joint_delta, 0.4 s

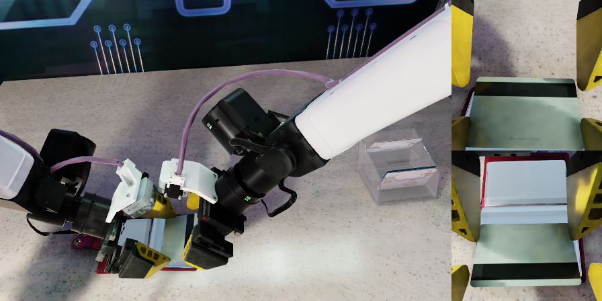R joints 47 103 52 -5 -24 -32, 226 40 36, 4 65 -76, 100 -6 0, 92. L joints -18 102 32 5 58 60, 227 82 22, -5 -87 -49, -100 5 2, 85. Camera -125 -4 495, 75 -3 -66, -7 -100 -4

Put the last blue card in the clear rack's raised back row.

R500505496504500500499 L500500500500500500497
